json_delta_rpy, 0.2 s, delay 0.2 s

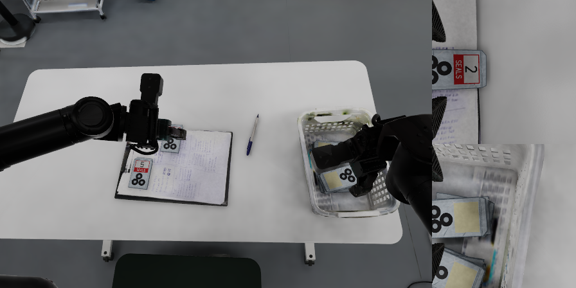R 392 -490 75, 1 -1 -100, 97 24 0, 72. L 519 -3 57, 34 -3 -94, -8 -100 0, 64. Camera 133 -214 858, 41 8 -91, 3 -100 -7

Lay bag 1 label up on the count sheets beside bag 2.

{"right": {"position": {"x": 1.6, "y": 4.1, "z": -16.3}, "rotation": {"roll": 0.0, "pitch": -0.1, "yaw": 1.6}, "grip": 0.77}, "left": {"grip": 0.67}}
